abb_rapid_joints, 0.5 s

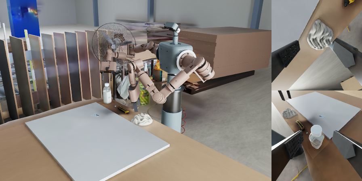R joints -55 22 65 -92 116 73 -60, 477 -374 212, 29 73 -61, 93 -37 0, 68. L joints -136 -99 139 -95 -52 128 -41, 375 154 139, -20 -7 -98, -55 -82 17, 82. Camera 948 1677 863, -32 -88 -34, -94 34 0
T_ROB_R: MoveAbsJ [-55.4,21.9,64.5,-91.8,116.0,72.5,-59.8], vmax, fine, tool0;
T_ROB_R: g_MoveTo 68.1;
T_ROB_L: MoveAbsJ [-136.0,-99.1,138.5,-95.1,-51.6,127.8,-41.4], vmax, fine, tool0;
T_ROB_L: g_MoveTo 81.5;

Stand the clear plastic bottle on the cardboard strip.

Stop;
